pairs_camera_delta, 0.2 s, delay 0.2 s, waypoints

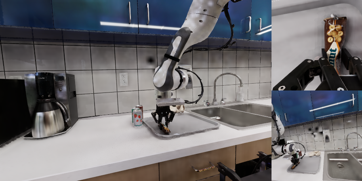R 160 211 629, 5 100 8, -99 6 -11, 32. Camera 282, -4 -100 -7

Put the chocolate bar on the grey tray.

position x=+0 y=-7 z=-1 rotation rx=+0.1 ry=-0.2 rz=+0.2 grip=-31
